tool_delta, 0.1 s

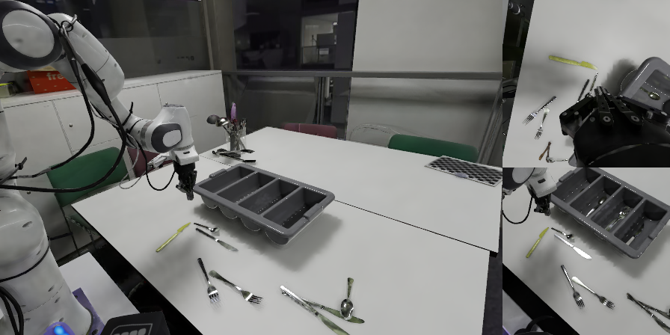R -261 499 850, -1 100 3, 24 -3 97, 3. Camera 639, -3 42 91, 100 6 0

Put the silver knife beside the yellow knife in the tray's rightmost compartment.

R472482517500493514531
